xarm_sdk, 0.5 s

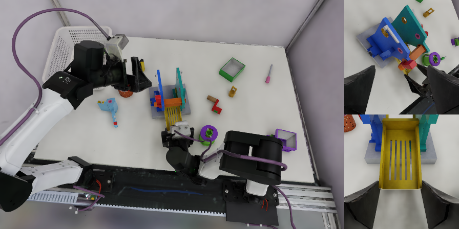R 216 -12 60, 96 22 -15, 22 -98 0, 65. L 291 118 260, 63 -60 -50, -41 -80 44, 84. Camera -122 -14 829, 46 2 -89, 7 -100 1
right.set_servo_cartesian([215.7, -12.0, 59.6, 179.1, -81.5, 13.6])
right.set_gripper_position(649)
left.set_servo_cartesian([291.2, 117.5, 259.9, 138.4, -48.5, 6.3])
left.set_gripper_position(833)

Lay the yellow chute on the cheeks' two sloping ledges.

right.set_servo_cartesian([253.3, -3.2, 70.3, 178.3, -81.6, 14.1])
right.set_gripper_position(238)
left.set_servo_cartesian([291.3, 117.5, 259.7, 138.4, -48.4, 6.4])
left.set_gripper_position(846)
